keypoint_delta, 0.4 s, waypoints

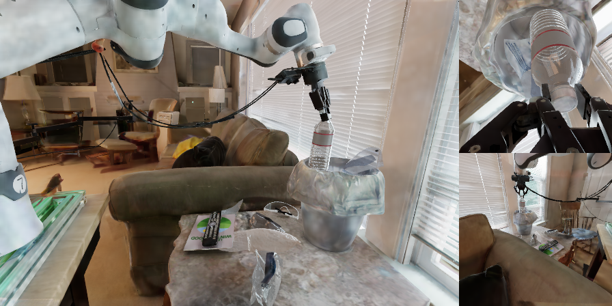R 313 62 730, 31 94 -16, 59 -6 81, 32. Camera 483, 0 25 97, 100 -2 0

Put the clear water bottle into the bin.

R498573502521497526484501476
